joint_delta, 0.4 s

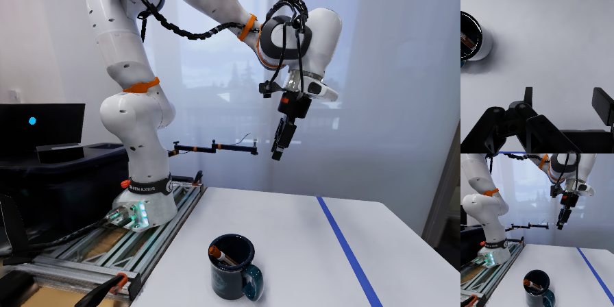R joints 1 -14 2 -139 1 109 3, 378 28 266, -27 0 -96, 0 100 0, 67. Camera 339 -498 414, -17 95 -28, 98 17 0

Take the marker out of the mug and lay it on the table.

R460587450461351528288462
